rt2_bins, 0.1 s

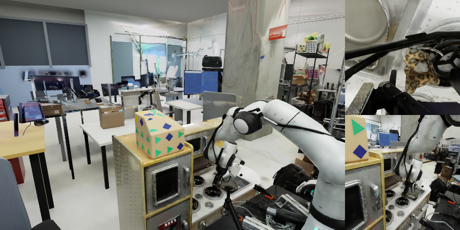R 636 -84 49, 24 7 -97, -41 91 -3, 77. Camera -202 808 853, 81 -52 -26, -54 -84 0

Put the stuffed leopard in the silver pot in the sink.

0 129 128 126 128 128 128 31
